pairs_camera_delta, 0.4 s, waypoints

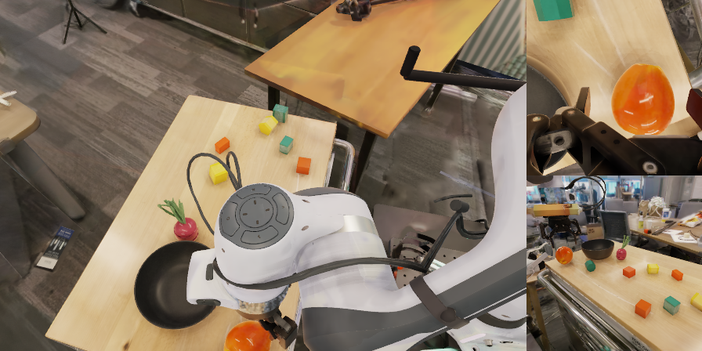R -13 238 601, -3 58 81, 71 58 -39, 88. Camera 722, 0 -59 -81

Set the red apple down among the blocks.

position x=-16 y=+27 z=-26 rotation rx=+0.1 ry=-2.2 rz=-5.4 grip=+1
